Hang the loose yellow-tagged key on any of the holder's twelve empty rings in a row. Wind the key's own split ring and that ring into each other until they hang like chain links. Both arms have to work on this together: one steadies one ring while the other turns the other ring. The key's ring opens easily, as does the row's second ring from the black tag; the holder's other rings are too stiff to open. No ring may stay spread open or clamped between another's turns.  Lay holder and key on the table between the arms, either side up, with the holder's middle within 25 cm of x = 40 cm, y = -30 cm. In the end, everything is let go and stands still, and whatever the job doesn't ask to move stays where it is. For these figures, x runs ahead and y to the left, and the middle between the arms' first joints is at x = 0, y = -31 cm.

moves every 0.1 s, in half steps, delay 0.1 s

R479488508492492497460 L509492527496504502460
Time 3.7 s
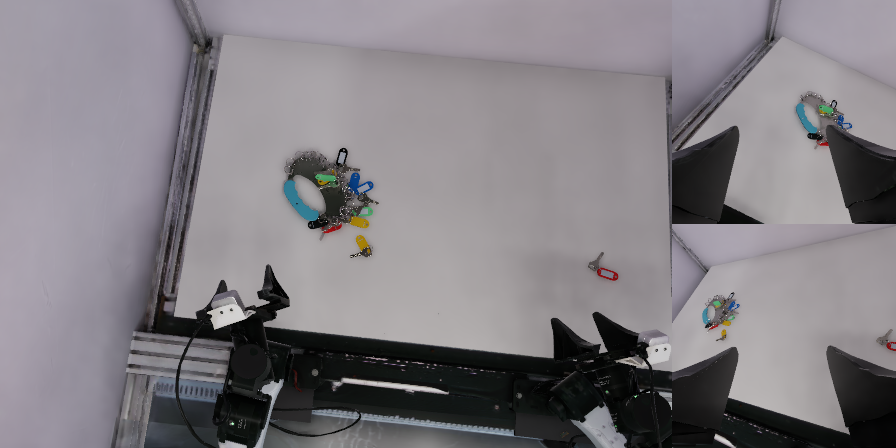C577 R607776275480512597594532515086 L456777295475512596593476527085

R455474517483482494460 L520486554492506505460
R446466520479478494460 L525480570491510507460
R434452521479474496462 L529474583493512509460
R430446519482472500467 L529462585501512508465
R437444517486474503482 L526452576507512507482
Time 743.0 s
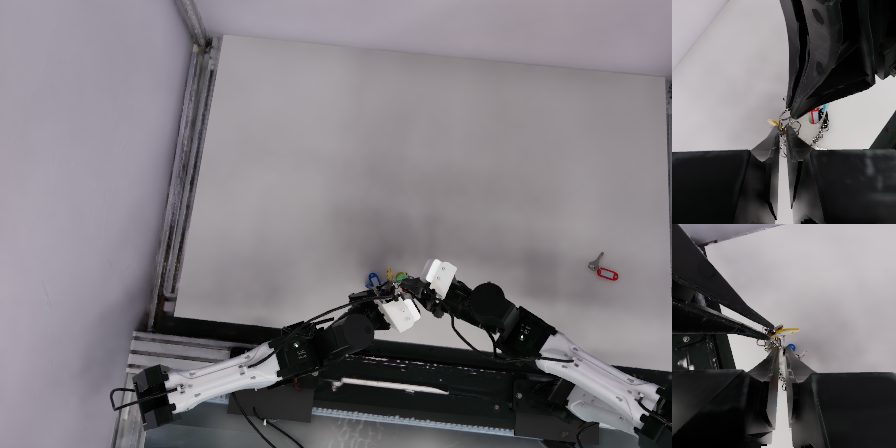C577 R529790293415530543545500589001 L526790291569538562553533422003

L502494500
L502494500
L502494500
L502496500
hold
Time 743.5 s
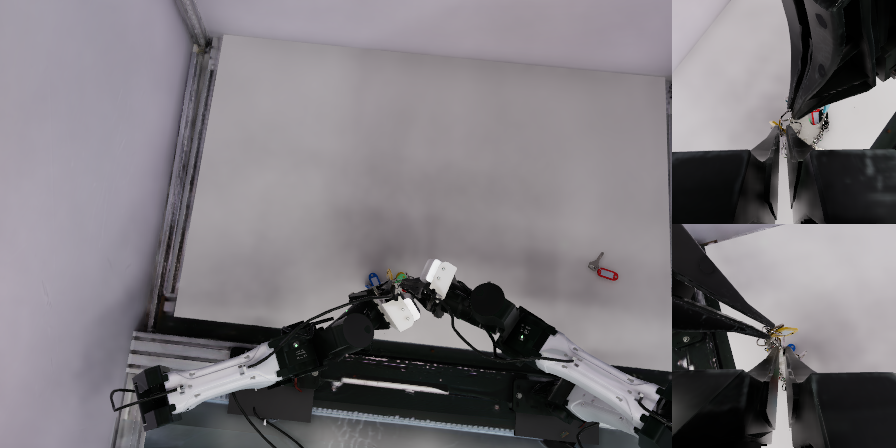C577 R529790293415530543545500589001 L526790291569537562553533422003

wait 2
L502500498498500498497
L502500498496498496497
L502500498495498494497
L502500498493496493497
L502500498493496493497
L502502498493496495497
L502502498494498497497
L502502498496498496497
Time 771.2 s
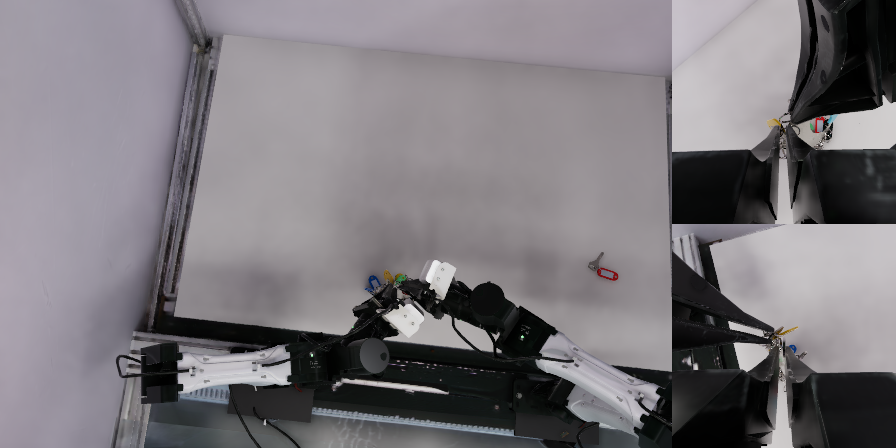C577 R529790292414531541543501590001 L526791290556530577571531436003

R510498519504508498500
R512498519504508498500
R512498521504508498500
R510500517504508498500
R510498517504508498500
R510498517504508498500 L498502500502502504497
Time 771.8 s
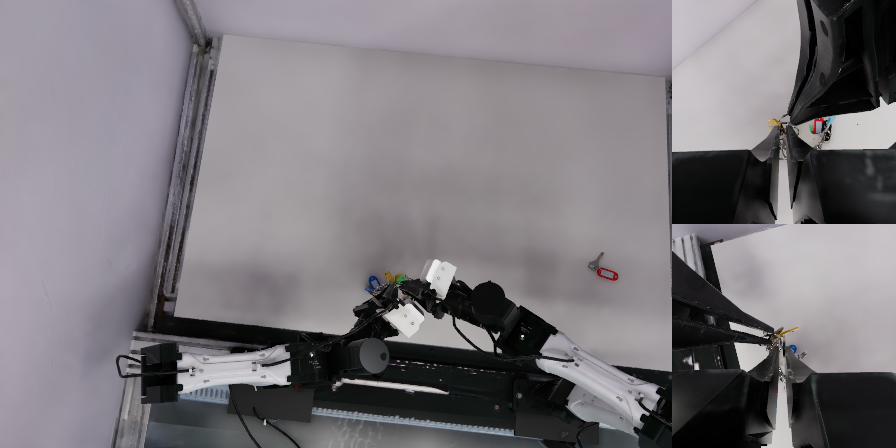C577 R529790292414531541543502590001 L527790290557530577571530436003

R508498515504508498500 L498502500
R505498512504506498500 L496504500505502506497
R503498506 L496504500503500506497
R500498502 L498504500503500506497
L498504500
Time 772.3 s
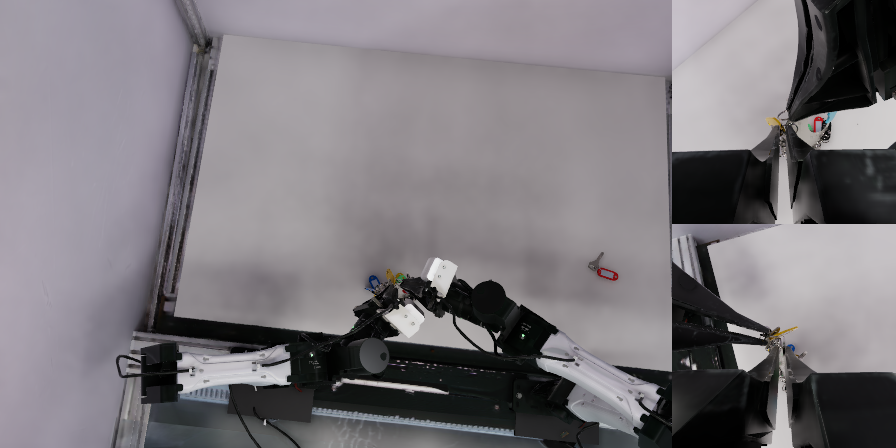C577 R529790293415531542545501590001 L527790290557530577571530436003

R498498498504500500500 L496504500
R496498496 L496502502
R495498494 L496502502
R495498494 L496504502
R498498496 L498502500
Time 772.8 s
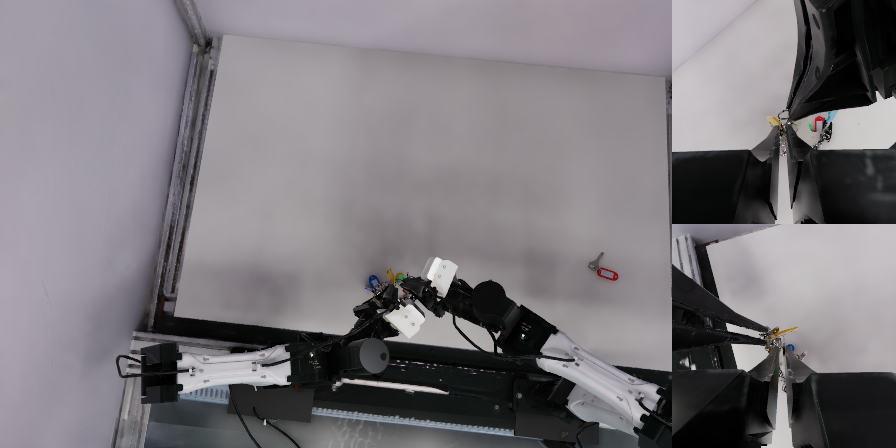C577 R530790293415531542545501589001 L527790290557530577570531436003

L496502500
L498504500
L496502502
L498504500
hold
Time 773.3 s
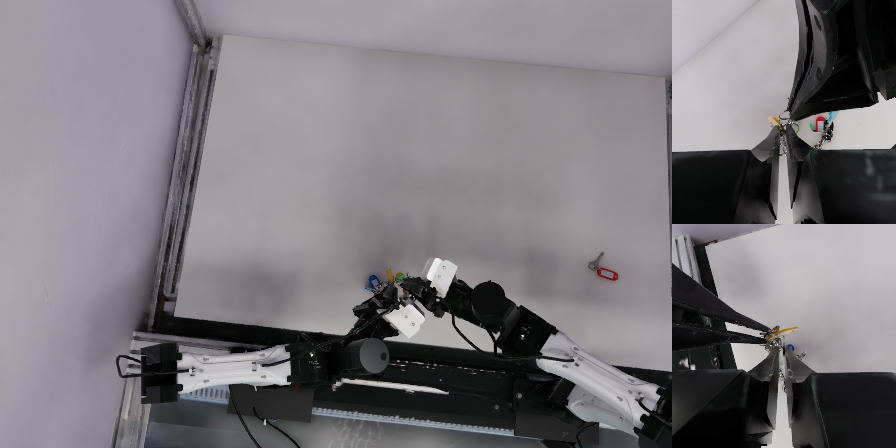C577 R529790293415531543545501589001 L527790290557529577570532436003

hold
hold
hold
hold
hold
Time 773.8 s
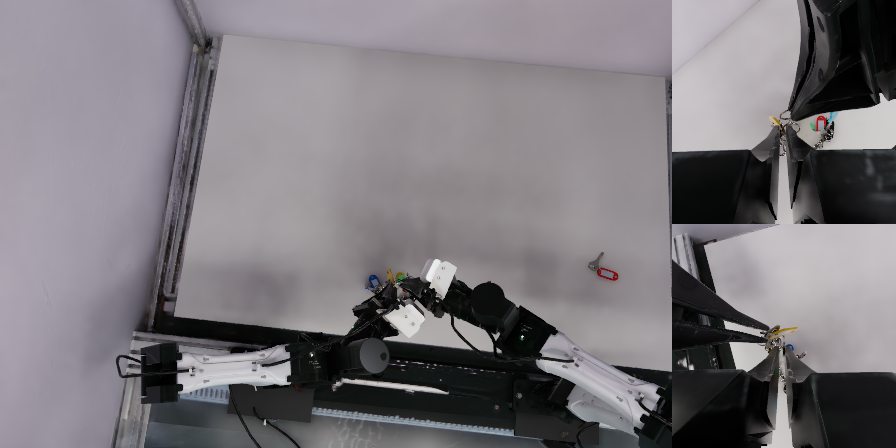C577 R529790293415531543545500589001 L526790290556530577570532437003

hold
hold
hold
hold
hold
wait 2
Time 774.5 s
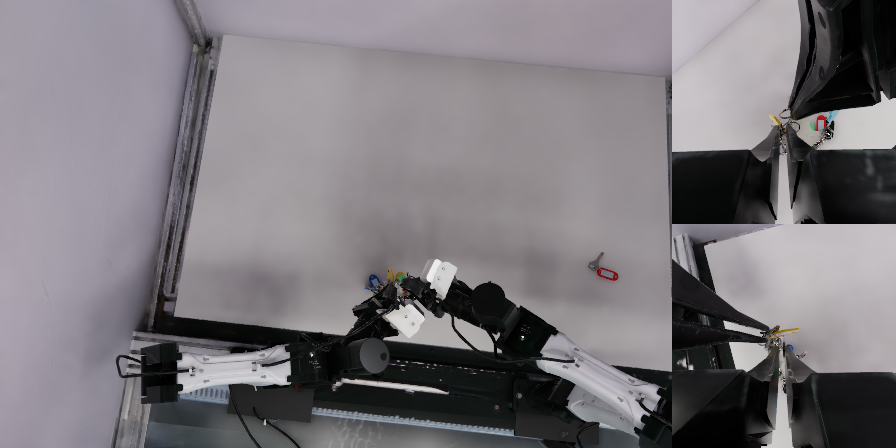C577 R529790293415530543545499589001 L526790290556530577570532437003

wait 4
R498502498
R498502496498498498500 L500502500500500498497
R496502496 L500500500
R495502494
R495502494
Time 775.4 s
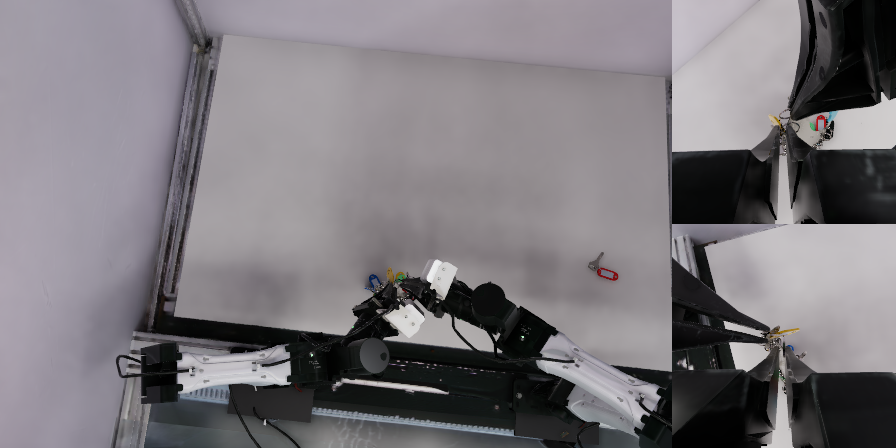C577 R529790293415530543545499589001 L526790290556530577570532437003

R495502492
R498502496
hold
hold
hold
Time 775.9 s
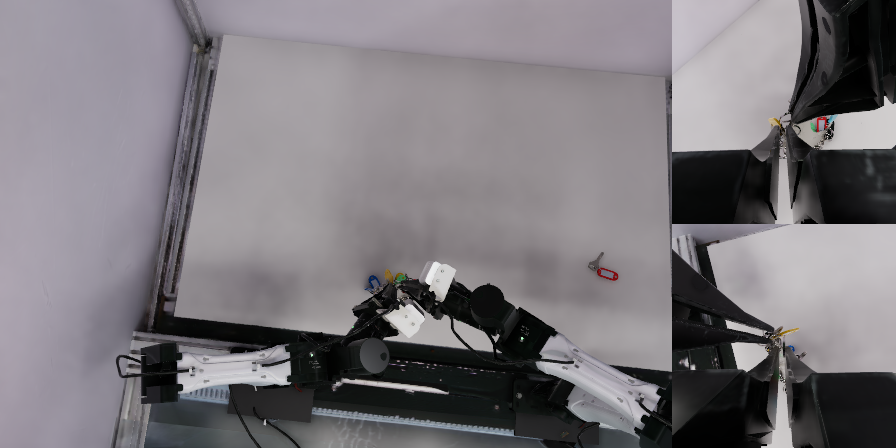C577 R529790292415530543544499590001 L526790290556530577570532437003

hold
hold
hold
hold
hold
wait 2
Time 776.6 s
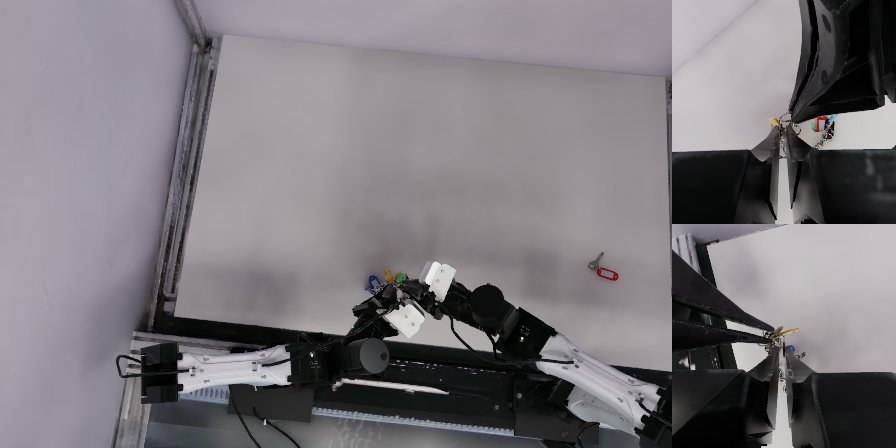C577 R529790292415530543544499590001 L526790290556530577570532437003

hold
hold
hold
hold
hold
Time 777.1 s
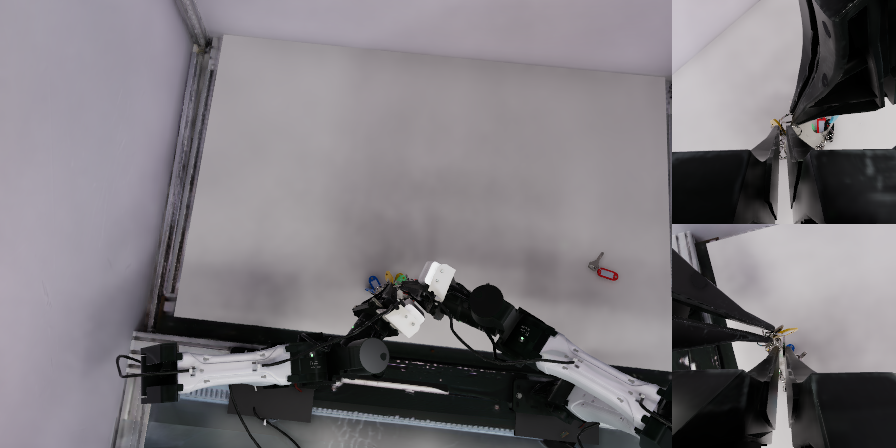C577 R529790292415531542544499590001 L526790290556529577570532437003

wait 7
L500500498
hold
L498500496
L500500496498500498497
L500502496496498496497
L498502498495498494497
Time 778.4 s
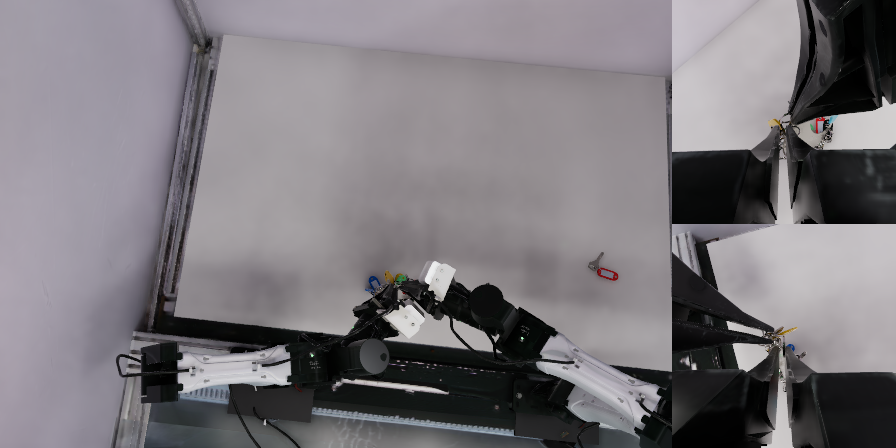C577 R529790292415531542545500590001 L527790290557529577571531436003

L498502498495498494497
hold
hold
hold
hold
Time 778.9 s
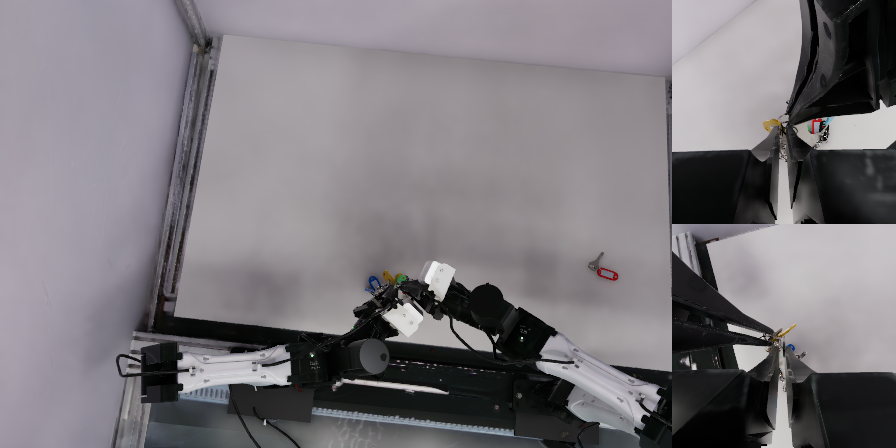C577 R529790292415531542545500590001 L527790289557529577572528437003

hold
hold
hold
hold
hold
hold
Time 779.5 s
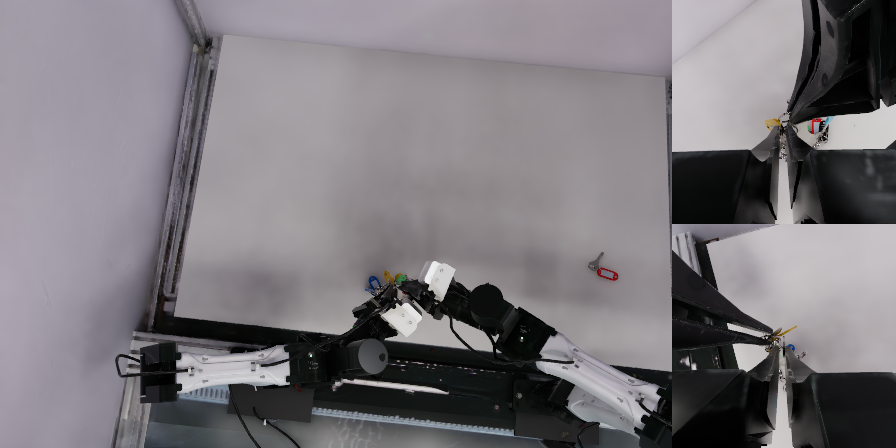C577 R529790292415531542545500590001 L527790289557529577572527437003

hold
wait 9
R500500498 L500498500500500502497
R498500498500498500500 L500498500503500506497
hold
R498500496 L500496502
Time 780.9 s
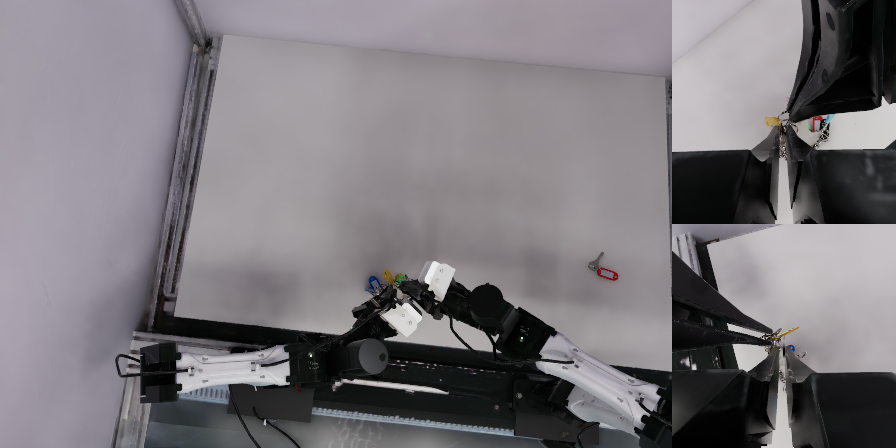C577 R529790292415531542545500590001 L526791289556530577572528436003

L500492502
L500490502
L500492502
L500490502
L500490502
L500490502
L500490502
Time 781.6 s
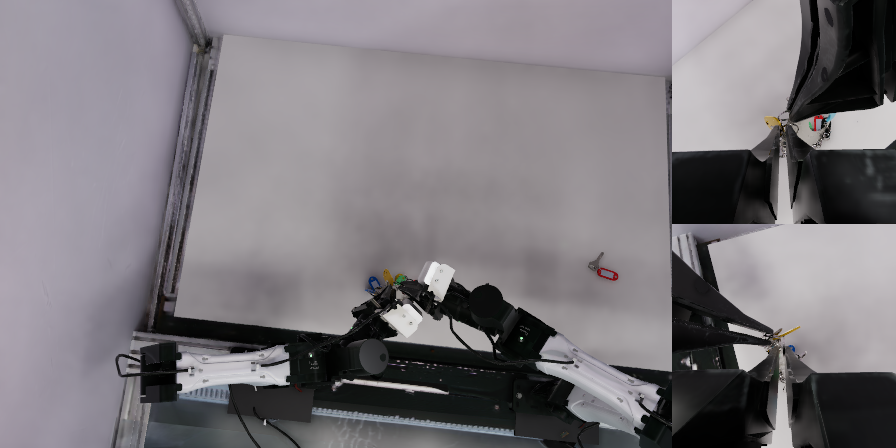C577 R528790292415531542544500590001 L526791289556531577571530436003

L502490502
L502492502
L502494500
L500496500
L500496500
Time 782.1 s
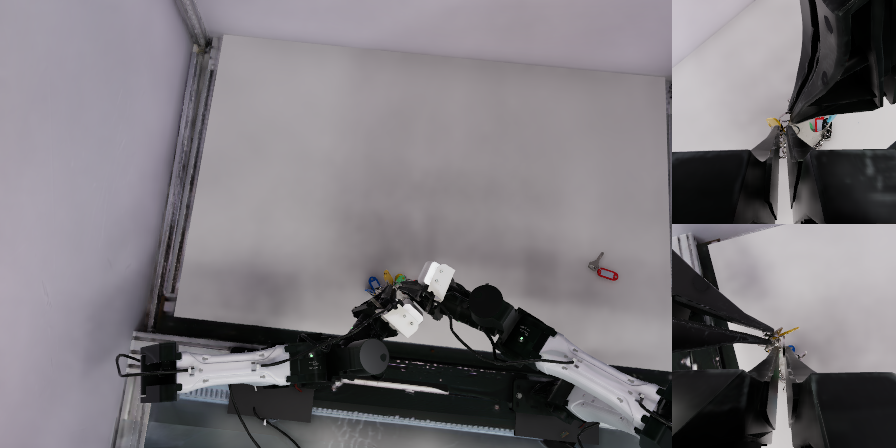C577 R528790292415531542544500590001 L526790289556530577571530437003

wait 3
R497502494500498500500
R493502489500496500500 L502500500500500496497
R493502491
R495502490
R495502490
R495502490
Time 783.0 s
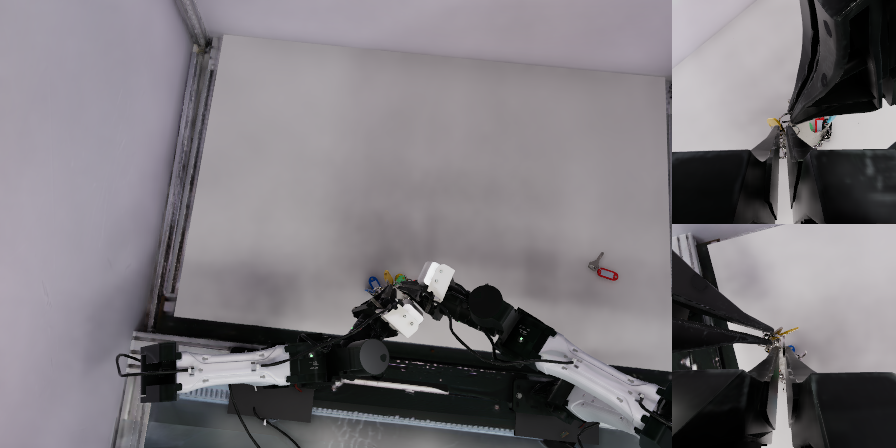C577 R528790292415531542544500590001 L526790289556530577571530437003

R495502490
R495502490
R495502490
R495502490
R495502490 L500504500
R495502490 L500506500
R495502490 L500506500
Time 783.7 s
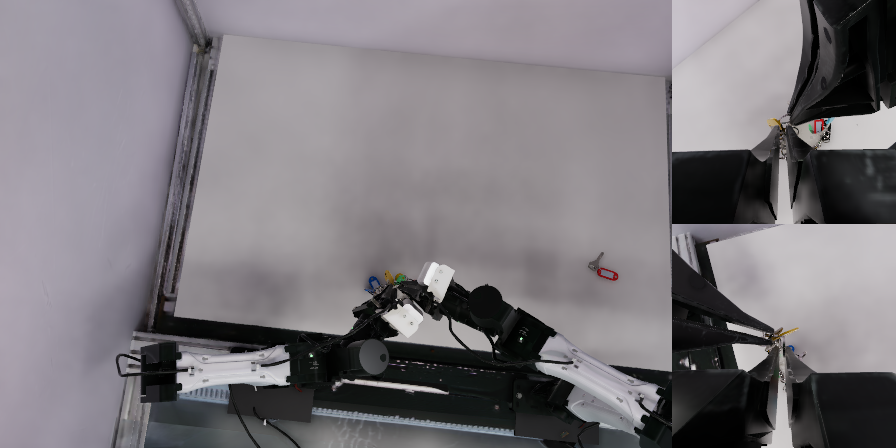C577 R528790292415531543545499589001 L526790290556529577572529437003

R495500490 L500506500
R495500490 L500504498
R495498490
R495498490
R497498490
R497498492
R500498496 L500502500500502504497
R499498494 L500502500501502506497
R499500494 L500502500503502508497
R499498494 L498502500503504508497
R499500494 L498498500505504508497
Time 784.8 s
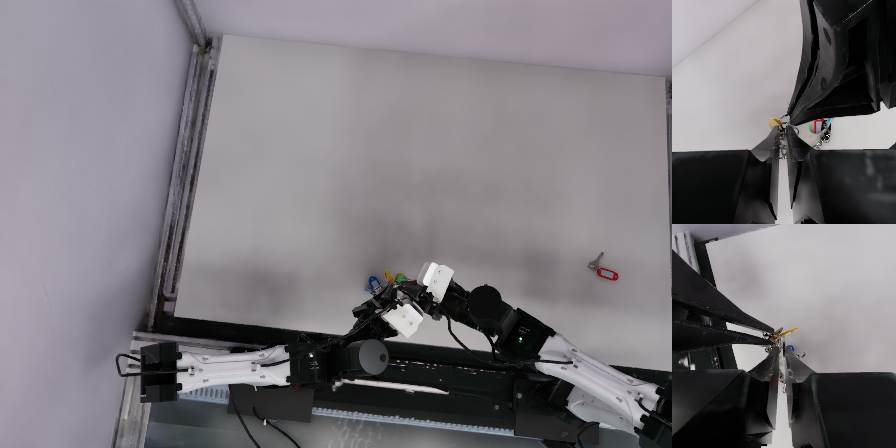C577 R528790292415531543545499589001 L526790290556529578572530437003

R499500494 L498498500505504508497
R499500494 L500502498503504506497
R499498494 L498502500503502506497
R500498496
R500498496
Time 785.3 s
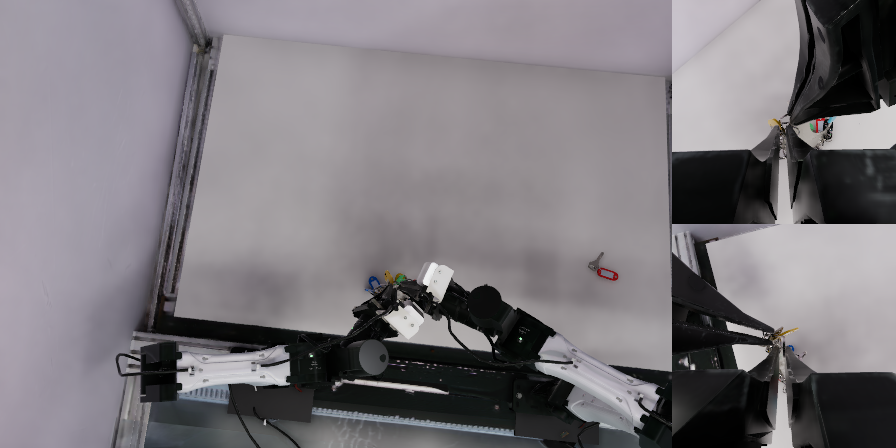C577 R528790292415531543545499590001 L526790289556529577570532437003

R500500496
R500500496
R500500496
hold
R500498498 L498502500500502504497
hold
L498502500503502506497
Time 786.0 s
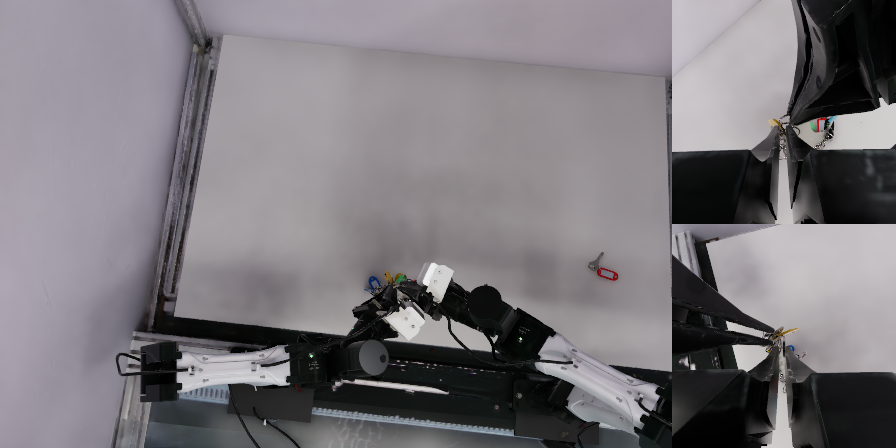C577 R528790292415531542544499590001 L526790289557529577569534436003

L498502500503502506497
L498502502503502506497
hold
hold
hold
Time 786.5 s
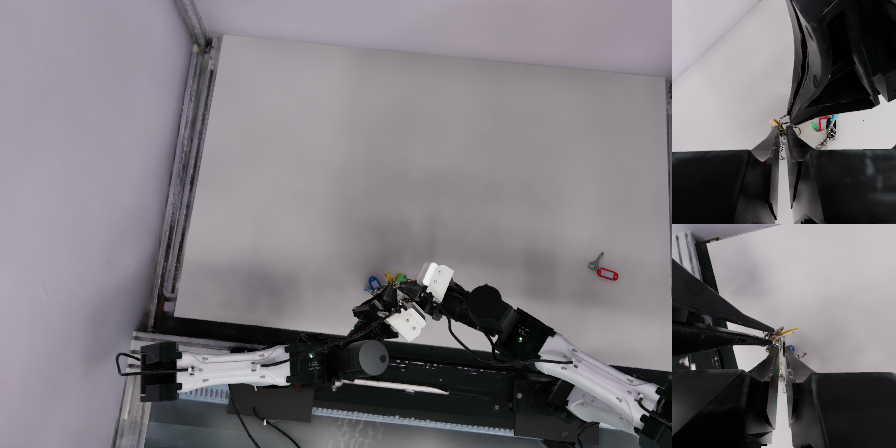C577 R528790292415531542544499590001 L526790289557529577568536436003

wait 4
R502498500498500502500 L498502502500500504497
L496502502
L496500502503500506497
L496500502
L496500502503500506497
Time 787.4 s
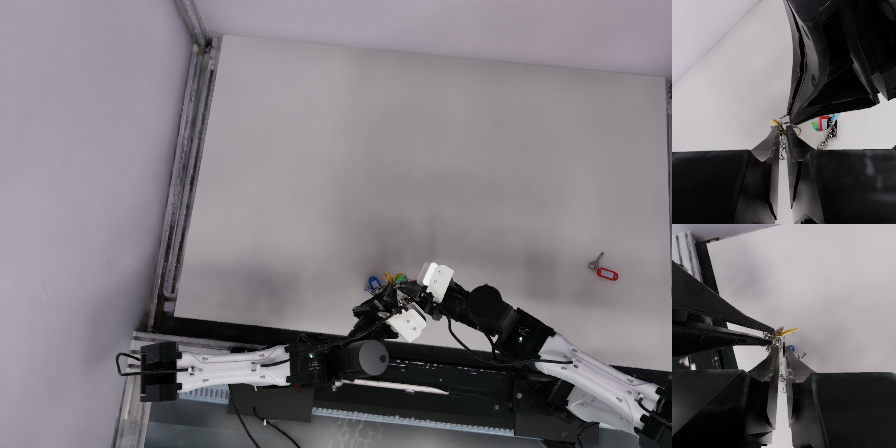C577 R528790292415531542544499590001 L526790289557529576567537436003

L496500502503500506497
L494498503
L494498503
L494498503
L496500502
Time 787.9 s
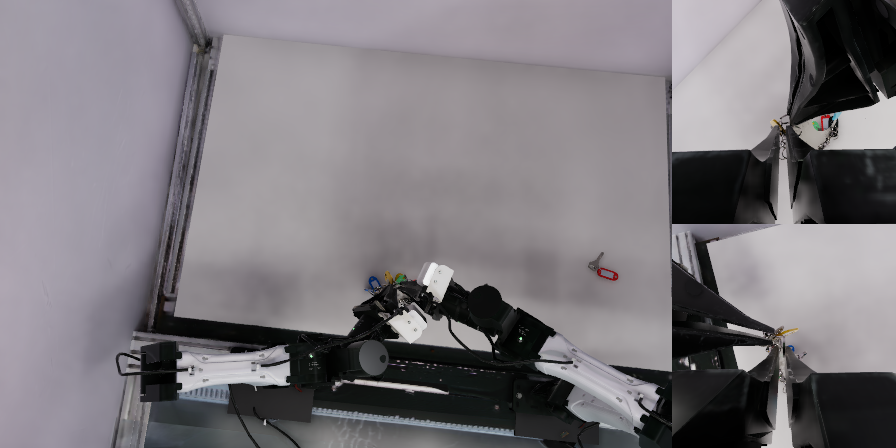C577 R528790292415531542544499590001 L526790289558529576566539435003

L496500502
L496500502
L494498503
L494498503
L496498502
L496500502
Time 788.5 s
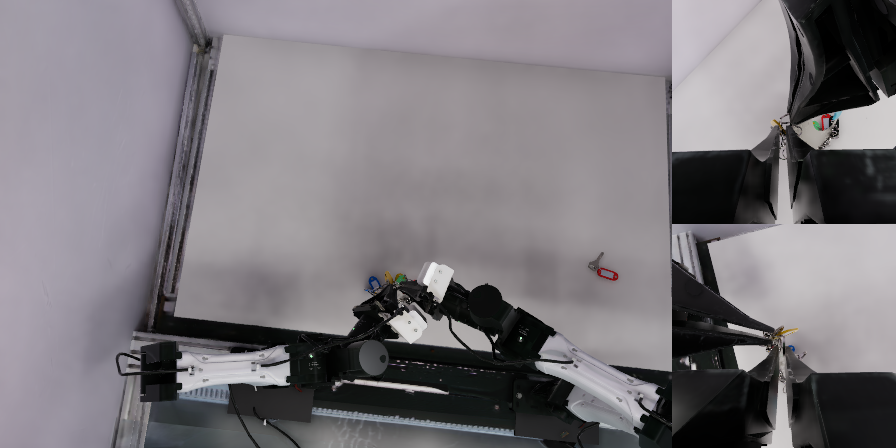C577 R528790290413531539541500591001 L526790290557530577565540436003

R505500508
R512502523504514498500 L500496502
R512502521504512496500 L500496502
R512502521504512496500
R512502521504512496500
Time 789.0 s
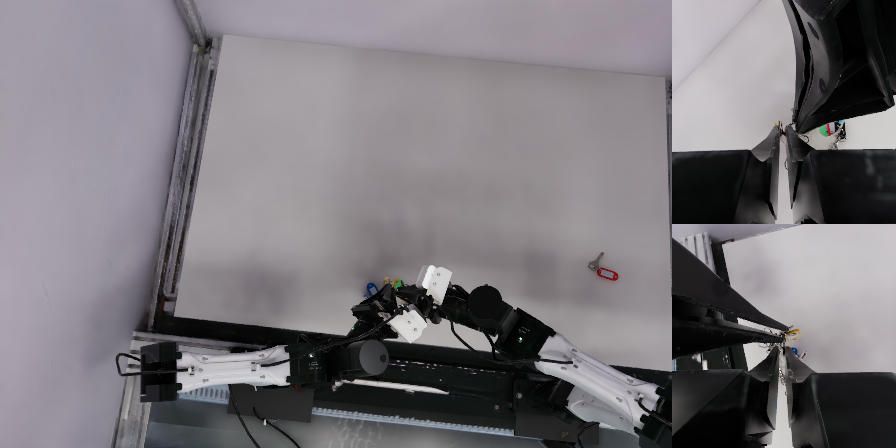C577 R527790289412530536539502592001 L525790290556530577566540436003

R512502519504512496500 L502496498
R510502515504510498500 L504496498
R507504511504506498500 L504496498
R505506508 L504498498
R502506504
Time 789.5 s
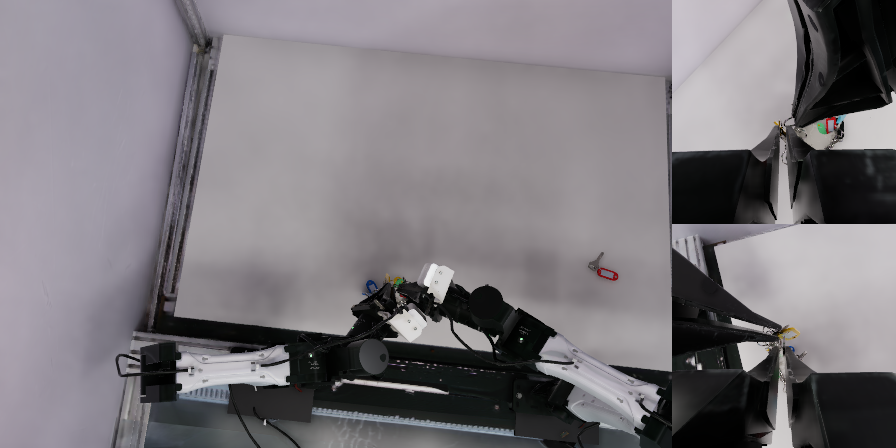C577 R528789291414530541543501590001 L525790290556530577566540436003

R500506500
R500504500
R500506500
R500504500
R500504500
hold
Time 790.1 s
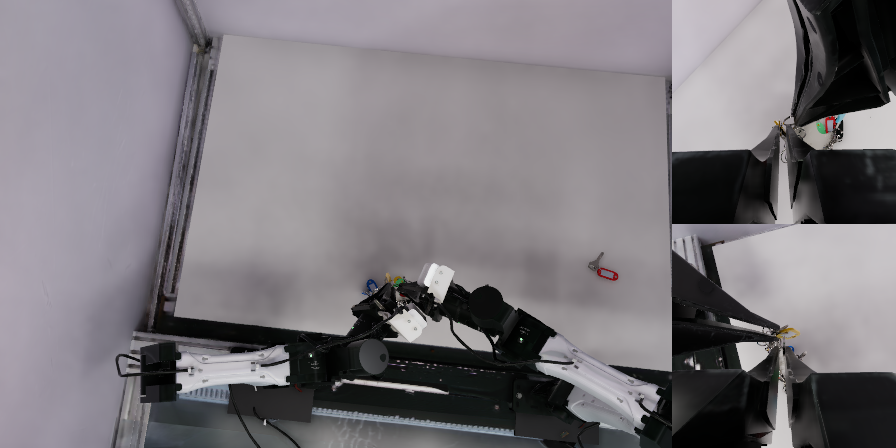C577 R528789291414530541543500590001 L525790290556530577566540436003

hold
hold
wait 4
L500500498
L499500494498498500497
R500502500500500502500 L499500492496498500497
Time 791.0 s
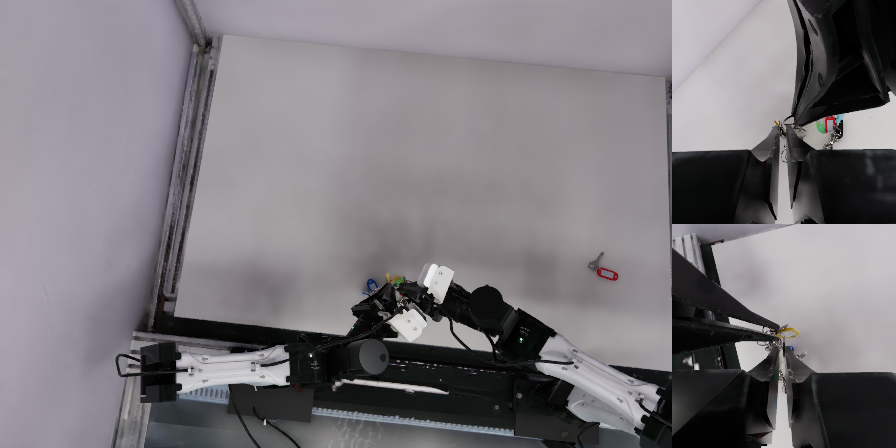C577 R528790291414530541543500590001 L526790290557530577566540436003

L497500490
R500502500500500504500 L493502493494496503497
R500500500501500506500 L491506493494496503497
R502500500503500508500 L490506497494494505497
R502498500503500510500 L490506501493496507497
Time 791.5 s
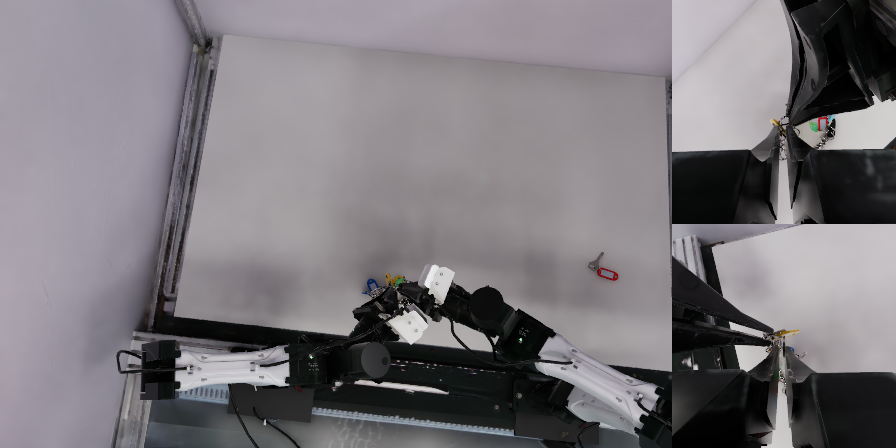C577 R528790291413528541543499590001 L526789288558532575566536434003

R502500498503500510500 L492506503493496509497
R504500498503500510500 L492508505493498509497
R504500498503500510500 L492510503491500509497
R506500497503500510500 L492512505491500511497
R506500497501502510500 L492512503489500511497
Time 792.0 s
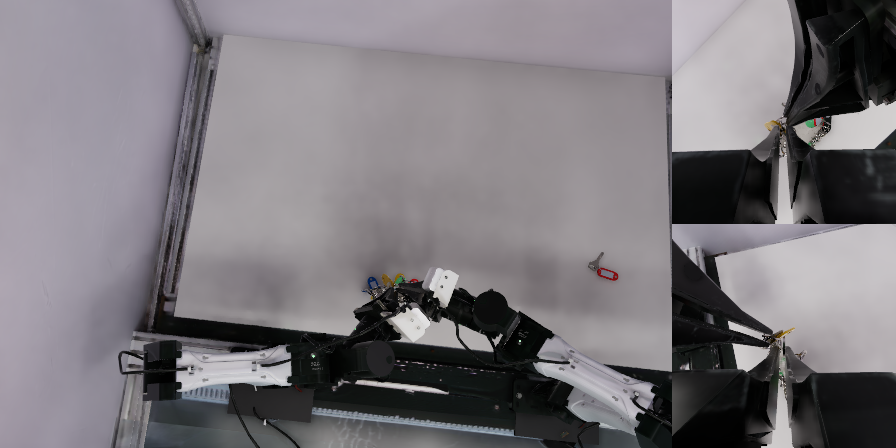C577 R528790291411521542542499591001 L526789288556536574565535433003

R506500497501502510500 L494510503489500509497
R504500498501502510500 L494512503489500509497
R504500500501500510500 L492512503491500511497
R504500500501500508500 L492510501493500509497
L492510501495500507497
